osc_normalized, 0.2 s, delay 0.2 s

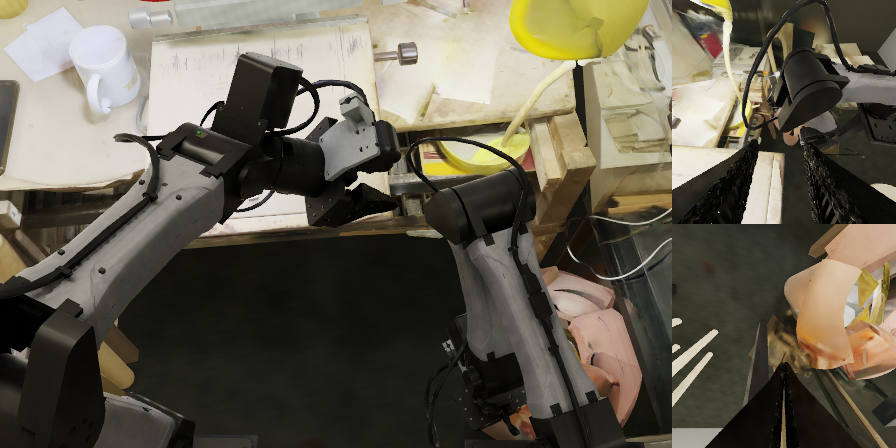R 143 -212 -273, 5 -17 -98, 43 -89 17, 3. L 281 -24 191, 14 -83 -54, -99 -15 -3, 49. Camera -114 7 854, 46 3 -89, 2 -100 -2

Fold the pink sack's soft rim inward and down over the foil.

[0.007, -0.011, -0.152, 0.001, -0.001, -0.013, 0.92, 0.000, 0.000, 0.000, 0.000, 0.000, 0.000, -0.06]
